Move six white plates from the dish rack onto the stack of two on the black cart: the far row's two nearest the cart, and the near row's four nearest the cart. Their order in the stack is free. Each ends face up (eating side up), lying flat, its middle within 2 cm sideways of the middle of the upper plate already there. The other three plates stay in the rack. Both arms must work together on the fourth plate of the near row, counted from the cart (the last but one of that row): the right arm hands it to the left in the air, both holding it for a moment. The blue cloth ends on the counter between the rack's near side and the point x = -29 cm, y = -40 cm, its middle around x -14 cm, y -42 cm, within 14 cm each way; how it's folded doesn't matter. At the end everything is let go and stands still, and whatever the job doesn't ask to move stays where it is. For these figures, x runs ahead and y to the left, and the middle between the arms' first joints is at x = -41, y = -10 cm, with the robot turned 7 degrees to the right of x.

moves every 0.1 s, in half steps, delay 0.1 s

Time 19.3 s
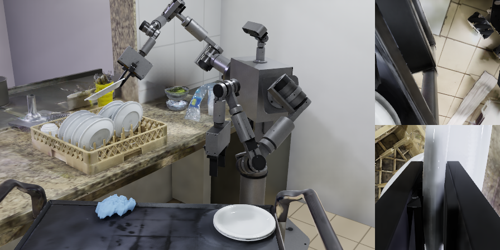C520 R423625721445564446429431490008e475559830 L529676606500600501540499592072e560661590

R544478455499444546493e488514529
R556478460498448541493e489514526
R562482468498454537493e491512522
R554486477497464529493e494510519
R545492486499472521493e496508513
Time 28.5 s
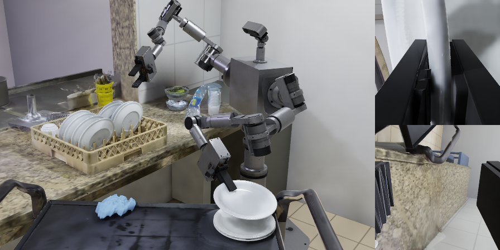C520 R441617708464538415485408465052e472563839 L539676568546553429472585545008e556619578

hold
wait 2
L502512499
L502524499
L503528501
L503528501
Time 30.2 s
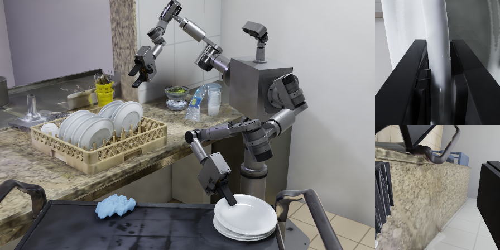C520 R441617708464538415485408465052e472563839 L539690567546553429471585545013e556625579

L498498501513500507500
L495504507523500515500
L496504509525500519500
L496504509527500518500
L491500513515500508500
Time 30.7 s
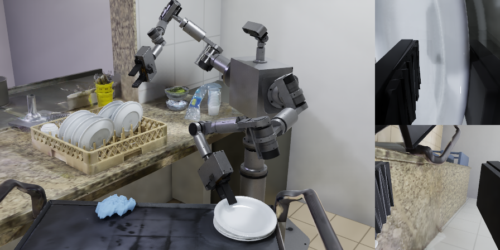C520 R441617708464538415485408465052e472563839 L538690569539569438462573557023e561620575

L488498520
L488502517
L490502516
L488500520e487516509
L488500517e488516508
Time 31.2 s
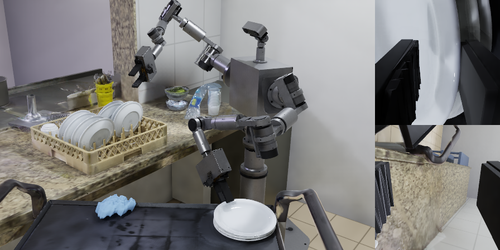C520 R441617708464538415485408465052e472563839 L535690573538572441461570560023e560620575

L489492514495500498527
L491480513487500493527
L490478516487500491505
L491482513490500494500
L491484513490500494500
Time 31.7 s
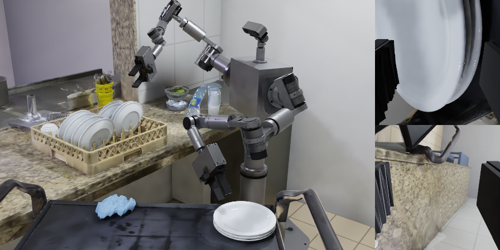C520 R441617708464538415485408465052e472563839 L533686577541565436464576554050e553623580

L489480514487500491500
L489478514487500491500
L491482513490500494500
L495492507
hold
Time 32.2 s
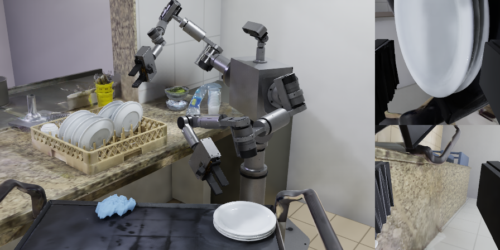C520 R441617708464538415485408465052e471563839 L531681580545555430470584546050e546625586

hold
hold
R493504504500504496500e498502501
R475512513499514485500e491512505
R453524531498528470500e483524511
R438540550496540457500e478534518
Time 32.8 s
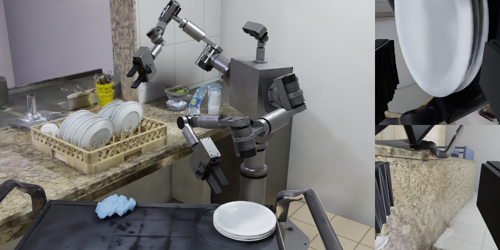C520 R437619710460542418474409467052e470565840 L531681580545555430470584546050e546625586

R431556567497550445500e474542524
R433570585499558436500e474548529
R446580601499562431500e477550534
R464586615501562428500e480550539
R486584622503562427500e483550542
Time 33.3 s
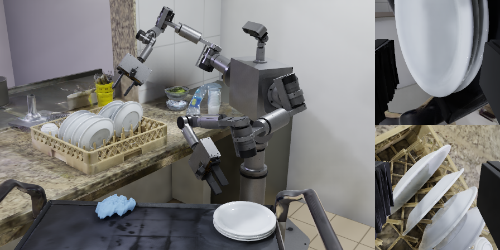C520 R421637733454567441418443498052e464576847 L531681580545555430470584546050e546625586

R507576620504560428500e490546541
R524560613506554432500e494542541
R536544605507548438500e498536539
R539530590507540447500e502528535
R537518573505532457500e503522528
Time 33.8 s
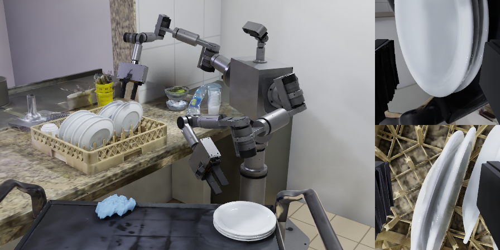C520 R427654764482592464410500544052e462587858 L531681580545555430470584546050e546625586

R529508553505524470500e504514521
R514502529503512483500e501508511
R505500509501504493500e500504504
hold
hold
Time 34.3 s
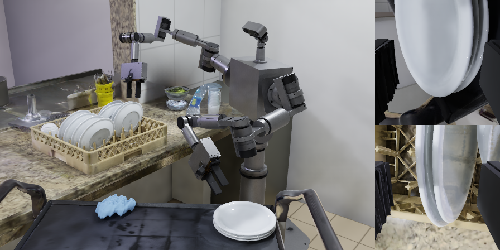C520 R432655774496595469420516558052e462590862 L531681580545555430470584546050e546625586

hold
hold
R499510494501500502490
R500520487501498502490
R500520487
R500522491
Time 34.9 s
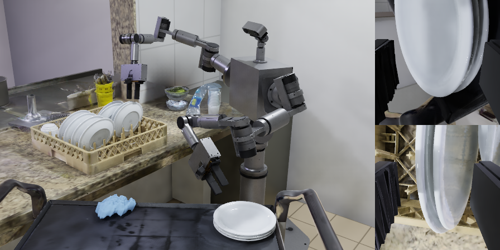C520 R431657773496595469420515558043e462591861 L531681580545555430470584546050e546625586

R501526493
R499526494
R499522494
R499518494
R500518496
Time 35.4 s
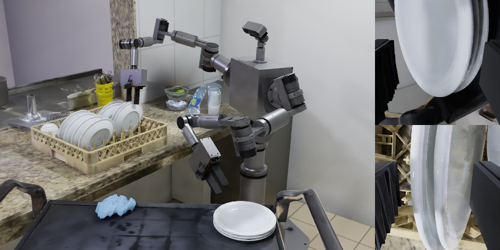C520 R431663770496595469419515557043e460593859 L531681580545555430470584546050e546625586

R502516495
R500514496
R500514496
R501512497
R499510498
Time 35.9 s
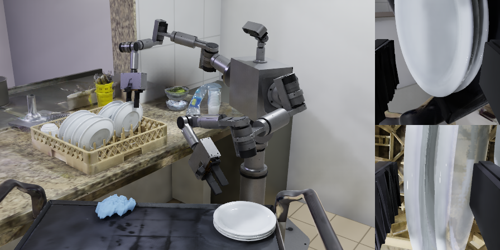C520 R431667769496595469419515557043e460594858 L531681580545555430470584546050e546625586

R499506498501500502460
R500502500501500502460
R502498499500500500484
R500500500500500500484
R500500500500500500484
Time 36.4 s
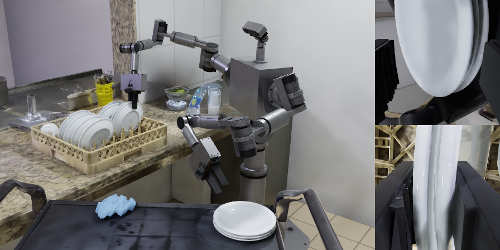C520 R431668768495595469419515557017e459594858 L531681580545555430470584546050e546625586

R502488499
R502476499
R503472496
R501480497
R502492499
hold
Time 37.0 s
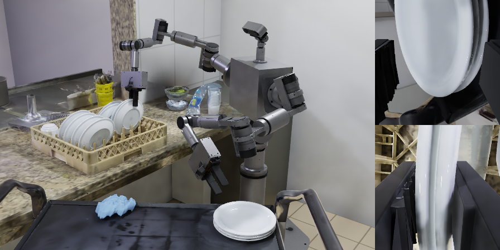C520 R432665769495595470419514558016e460593858 L531681580545555430470584546050e546625586

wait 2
R501472493495500503490e505492506
R509406478481498507490e518470522
R521338467470492511490e532454537
R535308471464490514487e539452545
R544324480466492513487e540462547
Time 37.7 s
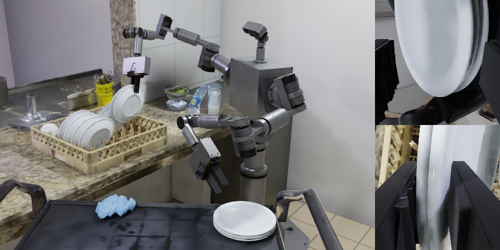C520 R436641764492589455417518552014e464587863 L531681580545555430470584546050e546625586

R534386492478494509487e528478533
R513454498491496505490e512494514
R502492499
hold
hold
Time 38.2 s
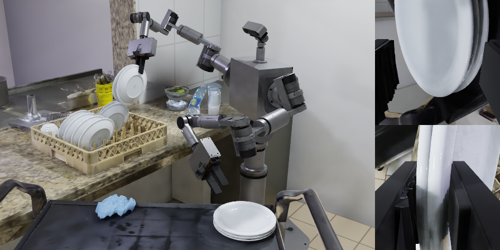C520 R441621762490582444414521546014e469582868 L531681580545555430470584546050e546625586

hold
R495500494498498505490e499500498
R479508477499490521490e495498489
R461514455503478541490e489496474
R451514435506466560490e484494463
R455510415507456571490e482494455
R464502402509448580490e480494447
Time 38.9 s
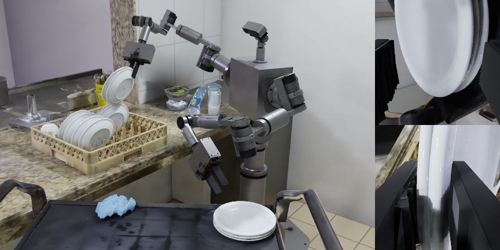C520 R431623751472576441405485527014e466581863 L531681580545555430470584546050e546625586

R482492390510440587490e481496445
R506486383511438588490e483496444
R531484385510438587490e487496444
R550482396509440579490e491496451
R559486414507450566490e493498459
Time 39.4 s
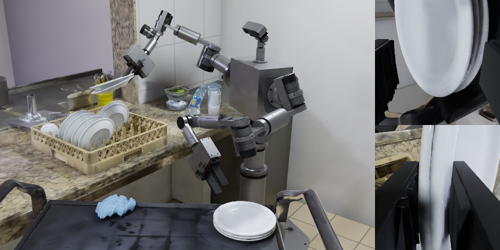C520 R432619720458550424449418475014e462580849 L531681580545555430470584546050e546625586

R551492438505462549490e495500469
R534496465503476528490e497500481
R512500487500494509490e499500494
hold
hold
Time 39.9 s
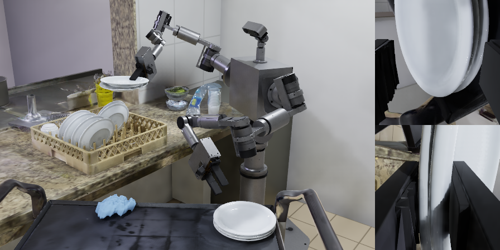C520 R441618708463540416484408464014e461580842 L531681580545555430470584546050e546625586

hold
hold
L496500502500502500500e498500501
L483502511505508502500e496498505
L465504520513518503500e492496506
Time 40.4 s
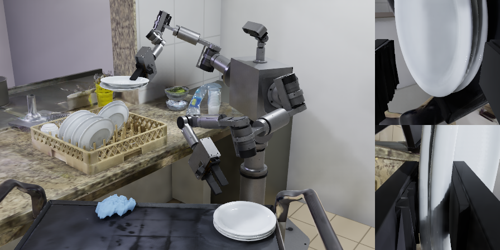C520 R441618708463539416485408464014e461580842 L530681581544555429470583547050e546624587

L447502529515526503500e489494510
L432500539519532506500e485490514
L419496552522540507500e483488515
L406488563522548509500e480486519
L398480577521556510500e480484522
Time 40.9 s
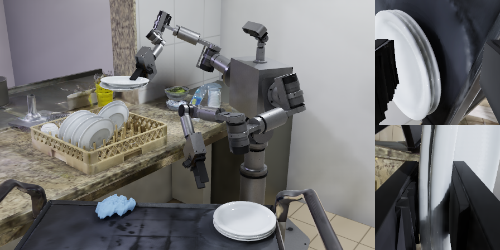C520 R441618708463539416485408464014e461580842 L512681591520569430485572568050e542622590

L392468588519560511500e477482525
L390456601518566513500e477478525
L392442613514570513500e478476527
L399426623508572516500e477476530
L408414632503574519500e479476529
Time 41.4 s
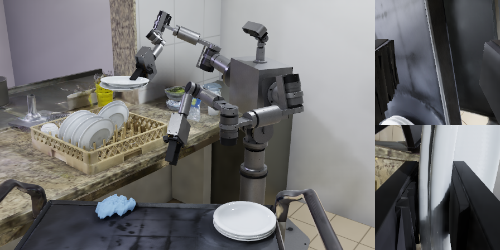C520 R441618708463539416485408464014e461580842 L483670618471579446526561575050e536617597

L419404637497574521500e480476531
L434396639494572523500e481474530
L451390637490568525500e485474528
L468388631489564528500e487476527
L482390624487558527500e488478524
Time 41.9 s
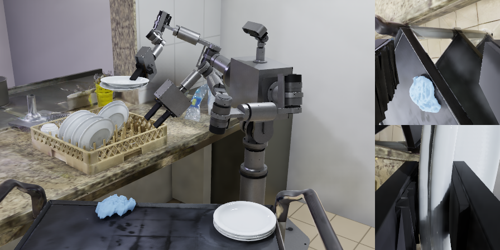C520 R441618708463539416485408464014e461580842 L464643656428566479555573541050e531610605

L494396613485552528500e489476526
L506406600487546527500e492480520
L511418584487536522500e492482520
L513434565488528520500e493486517
L513452547492522515500e497490508
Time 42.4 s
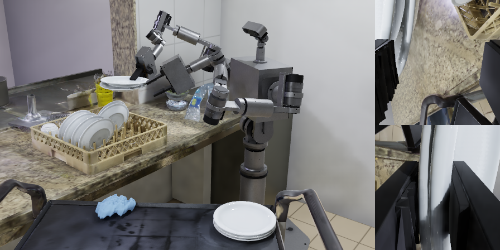C520 R441618708463539416485408464014e461580842 L463617683411546507546588507050e528605610

L506472526497512508500e498494505
L502490508e499498503
hold
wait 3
L468510507495500503500e496506509
L408532518485500510500e488518524
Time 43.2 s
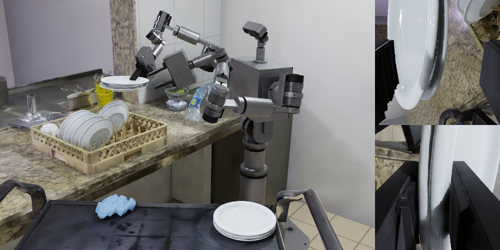C520 R441618708463539416485408464014e461580842 L463612689409540514541591501050e528604612

L400540515483498511500e489522526
L454524503490498503500e494510514
L493506499
hold
hold
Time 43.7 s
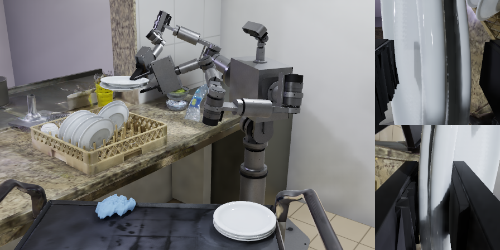C520 R441618708463539416485408464014e461580842 L449618691408537510537593493050e526607615

hold
L500500500500500500460
L500500500500500500460
L500500500500500500477
L500500500501500502482
L500500500501500502482
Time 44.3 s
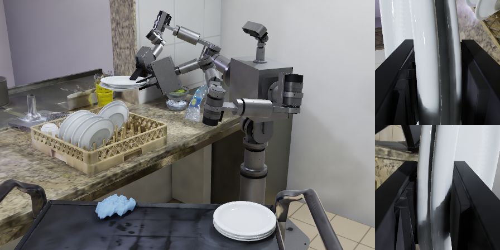C520 R441618708463539416485408464014e461580842 L449618691408537510537593492018e526607615

L500500500500500500482
hold
hold
hold
hold
R500500500500500500539
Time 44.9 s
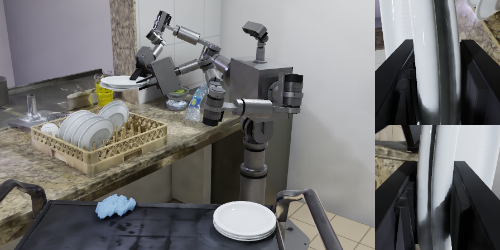C520 R441618708463539416485408464014e461580842 L449618691408537510536593492018e526607615

R501500502500500500539
R501500502500498500518 L500500500500500500484
L500498500500500500484
L500498500500500500484
hold
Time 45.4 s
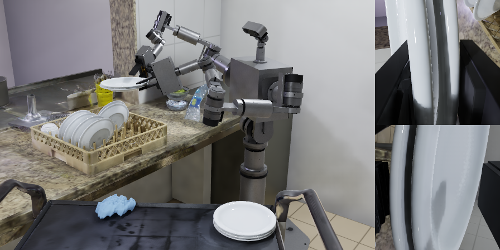C520 R441616707464538415485408465053e461580842 L449619691408538510537593492017e526608615

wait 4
L499506494499498498490e500500500
L497520477502492495490e502500495
L494538454508484489490e504500487
L495556428510474484490e508500480
L499570409512466480490e511500477
L505582390513460478490e514500470
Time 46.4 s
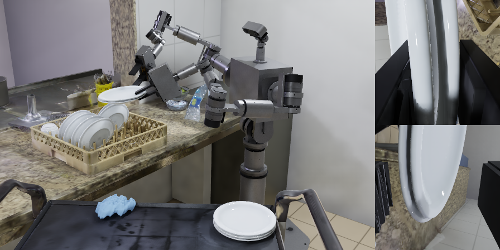C520 R441616708464538415485408465053e461580843 L449628679411546498546588505016e528608612

L517590370513452478490e518500464
L529596355515444477490e520500461
L544598343513438478490e524500459
L562596336511434478490e526500458
L581590333509428482490e529502456
